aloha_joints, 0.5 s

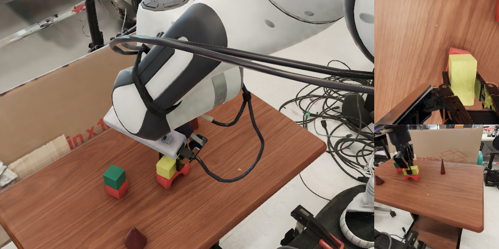R joints 14 25 -12 -122 8 147 68, 571 20 50, 0 0 -100, 95 32 0, 34. Camera 116 355 730, 54 -44 -72, -63 -77 0
[0.251, 0.444, -0.211, -2.135, 0.145, 2.567, 1.182, 0.39]

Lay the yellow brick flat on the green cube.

[0.253, 0.447, -0.212, -2.124, 0.144, 2.561, 1.185, 0.00]
